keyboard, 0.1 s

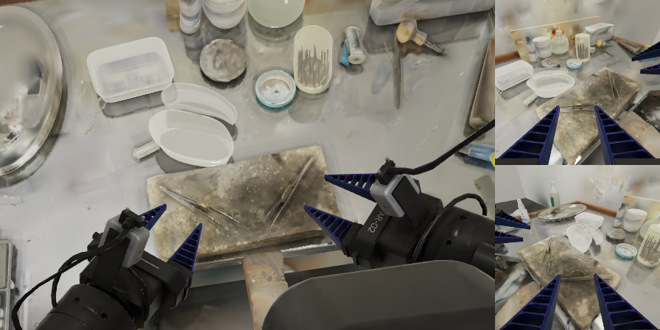R 91 887 403, -81 28 52, 54 0 84, 47. L -83 888 369, 48 27 84, 87 0 -50, 50. Camera 982, 0 89 45, 100 0 0

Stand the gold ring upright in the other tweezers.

esc
